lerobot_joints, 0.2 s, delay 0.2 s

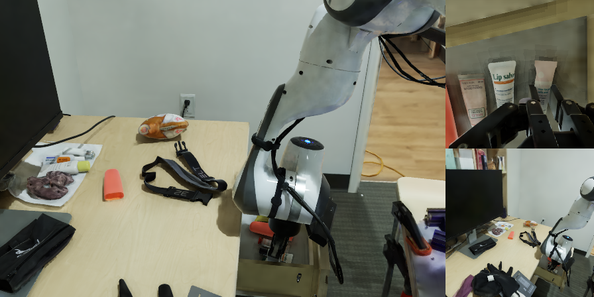R joints -50 72 17 -114 41 195 -76, 372 -277 -187, 13 1 -99, 15 99 3, 17. Camera 315 563 631, 18 -84 -51, -98 -21 0
{"j1.pos": -50.2, "j2.pos": 72.4, "j3.pos": 17.0, "j4.pos": -113.8, "j5.pos": 40.6, "j6.pos": 195.5, "j7.pos": -76.3, "grip.pos": 20}

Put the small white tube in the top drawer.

{"j1.pos": -49.0, "j2.pos": 73.1, "j3.pos": 16.0, "j4.pos": -112.4, "j5.pos": 40.5, "j6.pos": 195.9, "j7.pos": -76.6, "grip.pos": 0}
